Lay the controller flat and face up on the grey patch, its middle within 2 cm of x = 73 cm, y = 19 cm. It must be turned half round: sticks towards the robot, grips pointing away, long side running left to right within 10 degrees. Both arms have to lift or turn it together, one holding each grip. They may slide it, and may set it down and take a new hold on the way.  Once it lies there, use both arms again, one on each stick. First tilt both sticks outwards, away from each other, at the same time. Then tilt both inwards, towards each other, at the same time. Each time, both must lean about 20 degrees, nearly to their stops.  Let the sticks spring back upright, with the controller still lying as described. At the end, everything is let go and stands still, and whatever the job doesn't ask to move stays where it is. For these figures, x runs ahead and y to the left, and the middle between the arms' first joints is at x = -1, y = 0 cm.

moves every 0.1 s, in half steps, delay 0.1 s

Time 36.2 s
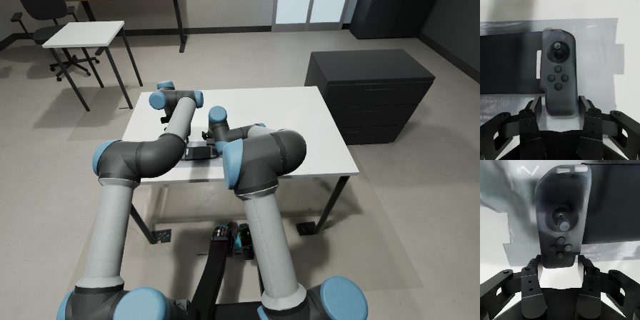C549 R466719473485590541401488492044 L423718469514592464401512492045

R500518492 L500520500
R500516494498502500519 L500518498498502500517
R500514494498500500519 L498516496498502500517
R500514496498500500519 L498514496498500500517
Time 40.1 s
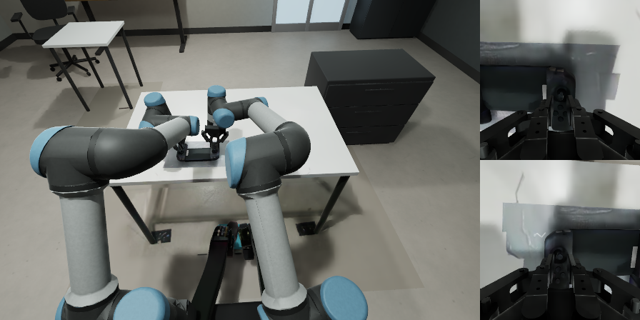C549 R468711456488599493401488494018 L423710453512599508401512494018

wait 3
R500506498 L500510500
R500512498 L500520500
R500522498 L500530500
R500530498 L500538500
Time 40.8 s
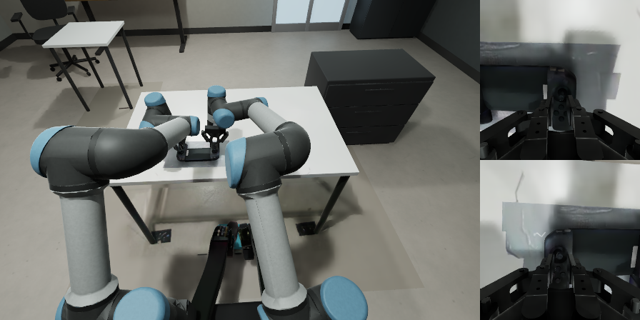C549 R468711456488599493401488494018 L424710453512599508401512495018

R500528498 L500534498
R500522496 L500528498
R500514496 L500520498
R500508496 L498514498
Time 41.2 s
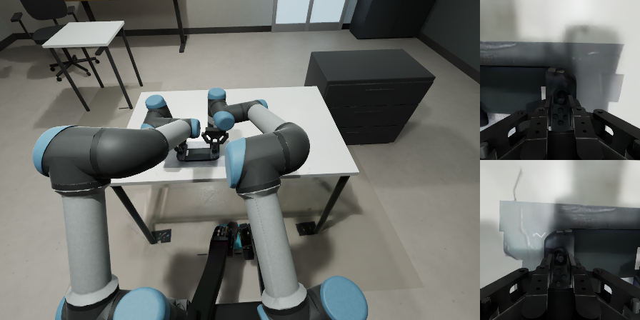C549 R468714456488599493401488494018 L424713453512599508401512495018

R504506496 L494512498
R508504498 L490510498
R516506499 L484508497
R522506499 L476506497
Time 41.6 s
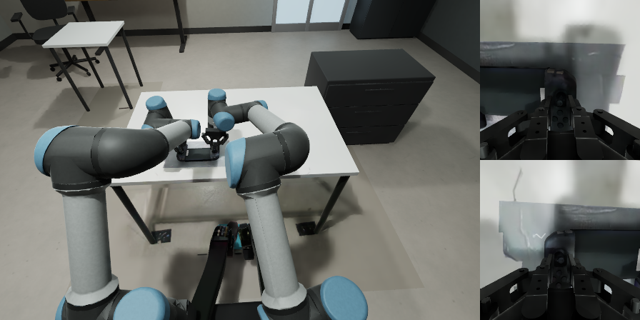C549 R468714456488599493401488494018 L423714453512599508401512495018

R524506501 L474506497
R524504501 L474506497
R518500501 L480504497
R514496503 L486502499
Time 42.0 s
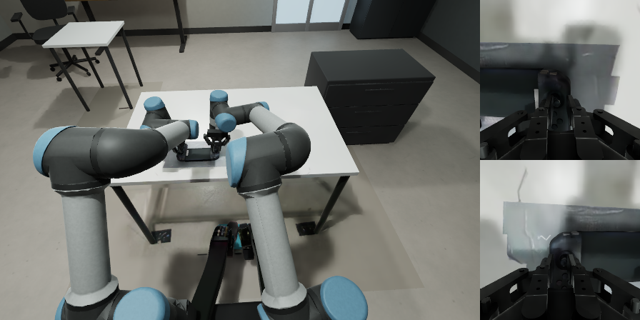C549 R470716455489599493401488494018 L421715453512599508401512495018

R510492502 L490502500
R508492502 L492502500
R508492502 L492502500
R508492502 L494500500
R508492502 L494500500
R508492502 L494500500
R508492502 L494500500
R508492504 L494500500
R508492504 L494500500
R508492504 L494500500
